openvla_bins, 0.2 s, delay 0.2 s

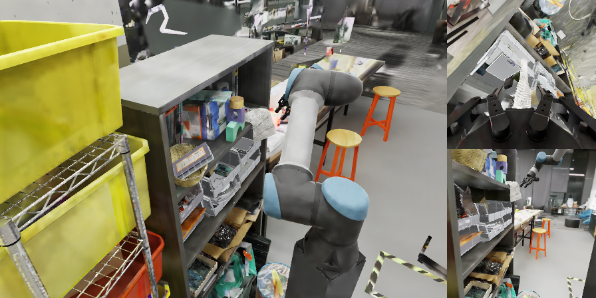R 297 -183 1568, -58 71 40, 27 64 -72, 60. Camera 721, 0 -84 -54

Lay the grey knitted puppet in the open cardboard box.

123 135 131 128 128 128 181
